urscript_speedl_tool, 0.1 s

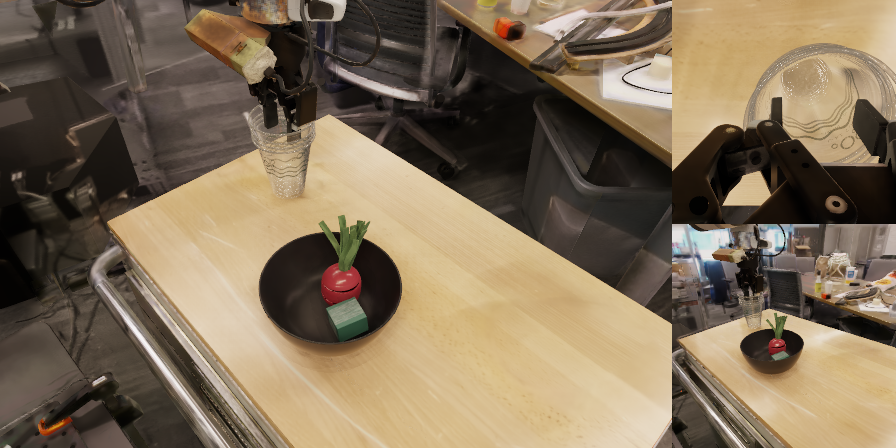R -78 425 636, -2 100 -2, -67 0 74, 54. Camera 542, 0 70 72, 100 0 0

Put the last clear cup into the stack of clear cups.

speedl(in_tool([0.000, 0.000, 0.000, 0.00, 0.00, 0.00]), a=5)
rq_move(98)
